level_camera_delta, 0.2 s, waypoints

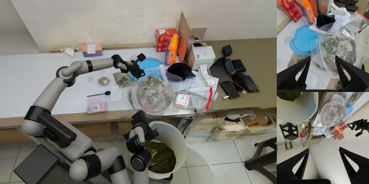R 54 753 367, 44 61 66, -58 -37 72, 89. L 15 868 793, 56 74 37, 55 0 -83, 71. Camera 1140, 0 81 58, 100 0 0

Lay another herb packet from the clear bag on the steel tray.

L517503480500502501501
